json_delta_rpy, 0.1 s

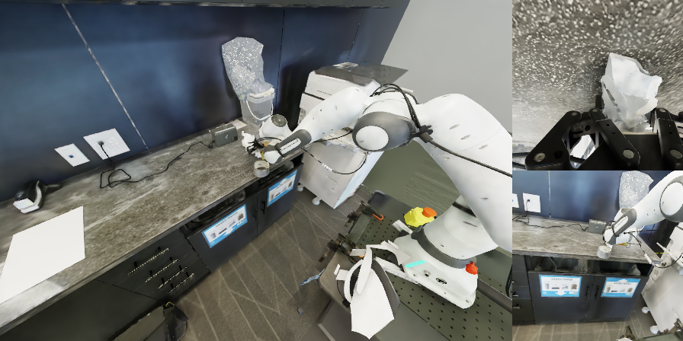R 848 55 22, 56 -4 -83, 8 100 1, 51. Camera 236 571 637, 53 -47 -70, -66 -75 0

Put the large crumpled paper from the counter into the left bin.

{"arm": {"position": {"x": -2.0, "y": 1.1, "z": 8.8}, "grip": 0.12}}
